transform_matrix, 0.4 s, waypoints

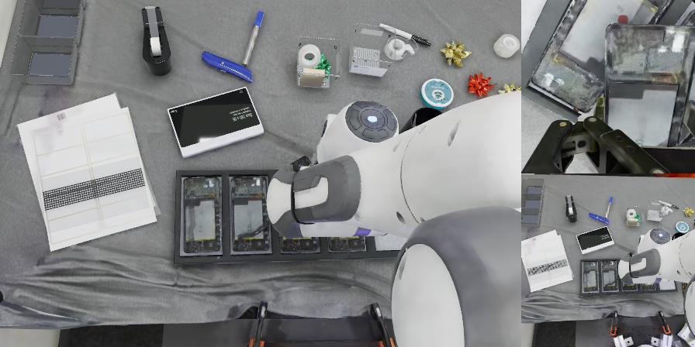R 416 13 66, 1 2 -100, -54 84 1, 76. Camera 154 182 899, 35 -7 -93, -1 -100 7
matrix: -0.839 -0.544 0.006 0.416 -0.543 0.839 0.020 0.013 -0.016 0.014 -1.000 0.066; gripper: 0.076

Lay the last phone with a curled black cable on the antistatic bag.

matrix: -0.540 -0.842 -0.004 0.418 -0.842 0.540 -0.002 0.175 0.004 0.002 -1.000 0.077; gripper: 0.036
